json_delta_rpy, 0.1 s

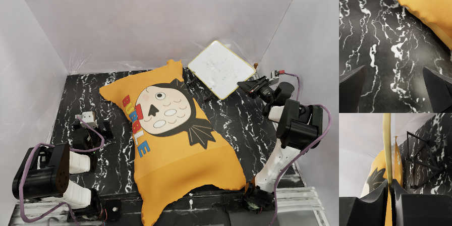R 495 -355 157, 87 48 -4, 19 -41 -89, 6. L 353 322 52, 96 2 -30, 4 -100 7, 89. Camera -102 18 841, 55 -3 -84, -5 -100 0

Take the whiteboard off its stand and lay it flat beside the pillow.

{"right": {"position": {"x": 0.2, "y": -0.1, "z": 0.8}, "rotation": {"roll": -0.3, "pitch": -0.1, "yaw": 0.0}, "grip": 0.00}}
